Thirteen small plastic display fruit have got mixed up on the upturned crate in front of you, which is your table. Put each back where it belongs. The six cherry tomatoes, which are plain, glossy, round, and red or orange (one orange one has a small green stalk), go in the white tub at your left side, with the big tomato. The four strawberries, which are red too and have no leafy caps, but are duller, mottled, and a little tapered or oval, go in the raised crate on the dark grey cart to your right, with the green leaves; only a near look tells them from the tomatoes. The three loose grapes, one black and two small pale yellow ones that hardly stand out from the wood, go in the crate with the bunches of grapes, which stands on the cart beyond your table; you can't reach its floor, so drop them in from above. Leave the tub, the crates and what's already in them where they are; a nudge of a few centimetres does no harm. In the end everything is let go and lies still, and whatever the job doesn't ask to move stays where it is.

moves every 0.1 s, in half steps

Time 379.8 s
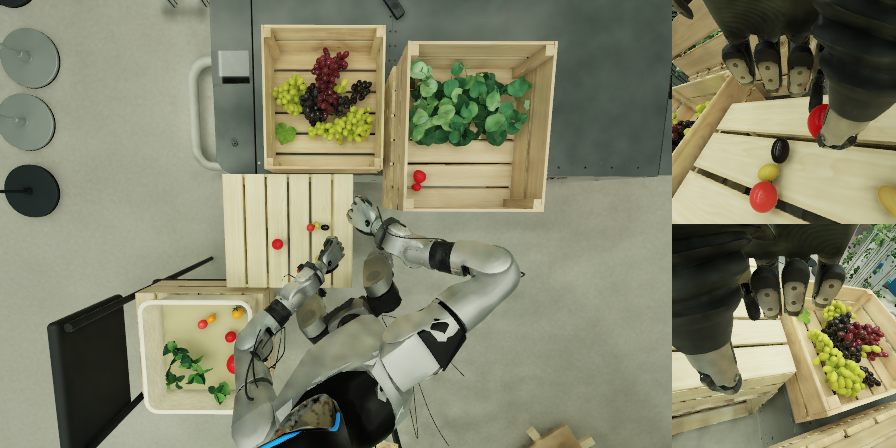C596 R518682235515599492411517542058e563611217 L493708206482598506585513552025e452642166

L510486507e495494511
L500494507e495494511
L501496506
L502496504
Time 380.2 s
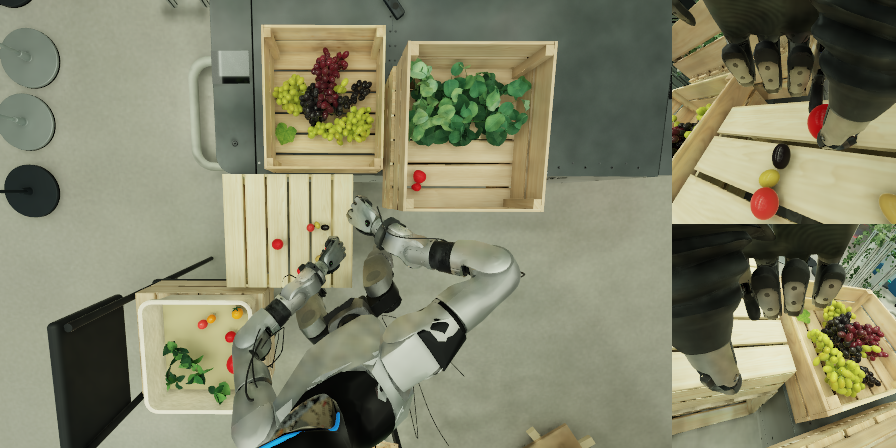C596 R518682235515599492411517542058e563611217 L493707206482598506585512552025e452642167

L501496506
L501496506
L500498504
L500498504
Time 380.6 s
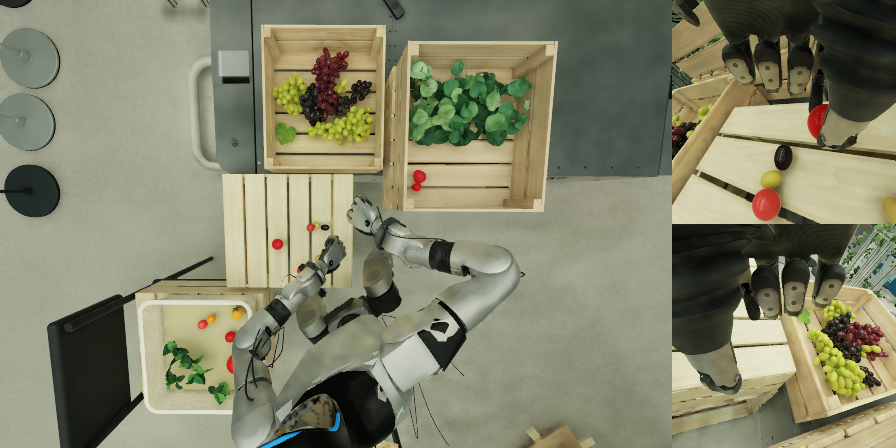C596 R518682235515599492411517542058e563611217 L493707206483598506584511553025e452641168

hold
hold
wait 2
L474494485498496499490
L448490474499492497490
